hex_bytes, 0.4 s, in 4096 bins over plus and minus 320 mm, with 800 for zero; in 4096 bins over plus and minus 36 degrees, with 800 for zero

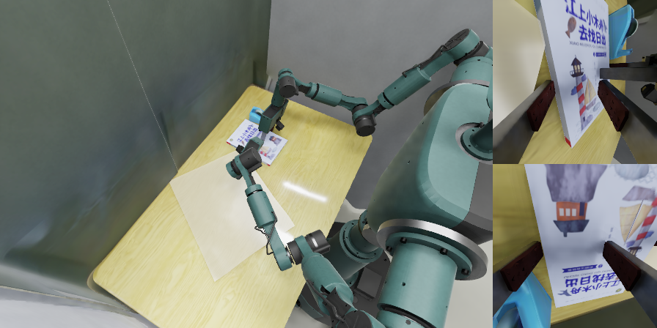R 83 946 710, -18 97 -15, -51 -22 -83, 63. L 26 936 614, 25 69 68, 50 -69 52, 45. Camera 967, 0 86 51, 100 0 0

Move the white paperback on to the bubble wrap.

80785180C80580080545480280D7F38157F480179D
